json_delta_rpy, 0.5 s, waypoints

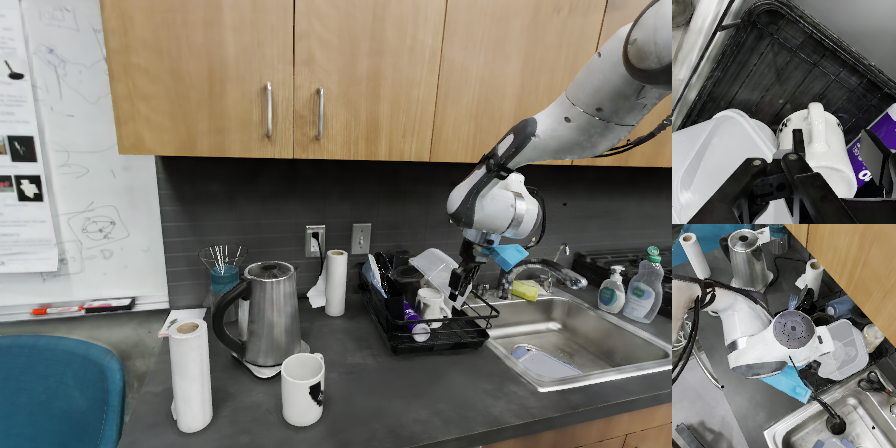R 529 -224 160, 20 6 -98, -19 98 2, 46. Camera 65 506 549, 79 -55 -25, -56 -82 4

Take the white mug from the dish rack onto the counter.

{"arm": {"position": {"x": 19.7, "y": 4.4, "z": -57.3}, "rotation": {"roll": -0.6, "pitch": -1.0, "yaw": 0.9}}}
